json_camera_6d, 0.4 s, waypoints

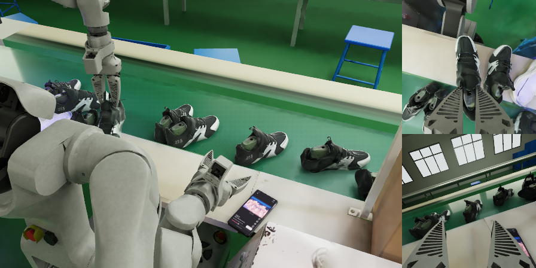R 81 93 988, 39 -26 88, 82 53 -20, 119. L -306 -100 1163, 0 84 55, -99 -7 10, 30. Camera 833, 0 -77 -64
{"right": {"position": [0.081, 0.093, 0.988], "rotation": [0.420, -0.804, -0.422, 0.821, 0.534, -0.201], "gripper": 0.119}, "left": {"position": [-0.306, -0.100, 1.163], "rotation": [-0.125, 0.544, -0.830, -0.992, -0.071, 0.104], "gripper": 0.030}}

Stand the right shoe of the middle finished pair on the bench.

{"right": {"position": [0.081, 0.093, 0.988], "rotation": [0.420, -0.804, -0.422, 0.821, 0.534, -0.201], "gripper": 0.119}, "left": {"position": [-0.317, -0.038, 1.186], "rotation": [-0.371, 0.451, -0.811, -0.926, -0.240, 0.291], "gripper": 0.012}}
